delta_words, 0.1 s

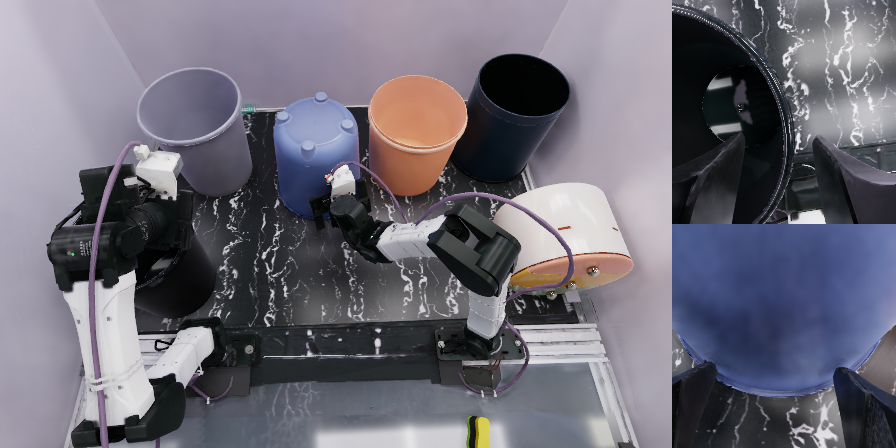R -14 860 520, -34 35 87, 93 -4 37, 88. L -302 621 323, 2 75 67, 99 8 -12, 50. Camera 937, -1 88 47, 100 1 0

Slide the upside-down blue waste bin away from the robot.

R left 27 up 15 away 50 tipaway 3 ccw 1 tipleft 3 close 1 L right 0 tipaway 0 close 1
